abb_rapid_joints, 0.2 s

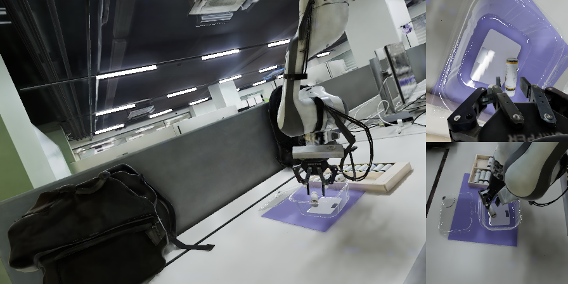R joints -16 33 15 -132 31 177 22, 553 -28 41, 22 13 -97, 82 51 26, 37. Camera 70 572 362, 85 -52 -5, -50 -79 -37
MoveAbsJ [-16.1,33.4,14.6,-131.9,30.7,176.7,21.7], vmax, fine, tool0;
g_MoveTo 36.8;

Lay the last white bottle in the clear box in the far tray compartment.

MoveAbsJ [-16.0,33.8,14.4,-131.4,30.7,176.5,21.8], vmax, fine, tool0;
g_MoveTo 35.8;
